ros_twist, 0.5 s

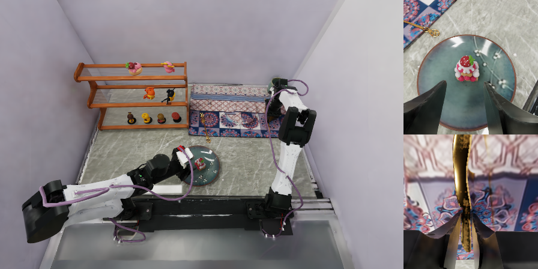R 489 -403 18, 24 -3 -97, -12 -99 0, 18. L 180 36 123, 53 -78 -34, -84 -55 -4, 54. Camera -122 8 859, 52 -2 -86, -2 -100 2

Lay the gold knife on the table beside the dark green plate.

right_twist: {linear: {x: -0.057, y: 0.043, z: 0.067}, angular: {x: 0.09, y: 0.00, z: -0.01}}
right_gripper: {position: 0.000}
left_twist: {linear: {x: 0.000, y: 0.000, z: 0.000}, angular: {x: 0.00, y: 0.00, z: 0.00}}
left_gripper: {position: 0.054}
